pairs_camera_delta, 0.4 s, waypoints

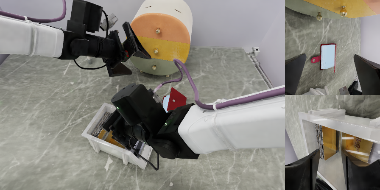R -89 96 501, -49 -1 87, 63 68 37, 44. L -18 -102 573, 70 -3 71, 64 -40 -66, 92. Camera 501, 3 -66 -75

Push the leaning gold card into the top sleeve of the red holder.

R: position x=+2 y=+4 z=+3 rotation rx=-0.4 ry=+0.5 rz=-0.4 | L: position x=+0 y=+0 z=+0 grip=+1
